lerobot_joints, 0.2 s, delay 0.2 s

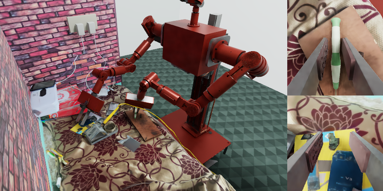R joints 145 -95 -101 -45 11 55 -7, 673 -162 55, 68 21 -71, 30 -95 0, 38. L joints -123 -110 154 -74 -36 82 56, 340 -79 39, -9 -44 -89, -80 56 -20, 20. Camera 819 717 793, -46 -68 -56, -83 56 0
{"right_j1.pos": 145.5, "right_j2.pos": -95.0, "right_j3.pos": -100.5, "right_j4.pos": -44.9, "right_j5.pos": 11.1, "right_j6.pos": 55.4, "right_j7.pos": -7.3, "right_grip.pos": 40, "left_j1.pos": -122.9, "left_j2.pos": -110.3, "left_j3.pos": 154.3, "left_j4.pos": -74.0, "left_j5.pos": -35.6, "left_j6.pos": 81.6, "left_j7.pos": 56.2, "left_grip.pos": 21}

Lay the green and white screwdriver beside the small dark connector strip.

{"right_j1.pos": 145.5, "right_j2.pos": -95.0, "right_j3.pos": -100.5, "right_j4.pos": -44.9, "right_j5.pos": 11.1, "right_j6.pos": 55.4, "right_j7.pos": -7.3, "right_grip.pos": 41, "left_j1.pos": -123.7, "left_j2.pos": -109.9, "left_j3.pos": 153.8, "left_j4.pos": -79.2, "left_j5.pos": -35.9, "left_j6.pos": 86.1, "left_j7.pos": 52.6, "left_grip.pos": 30}
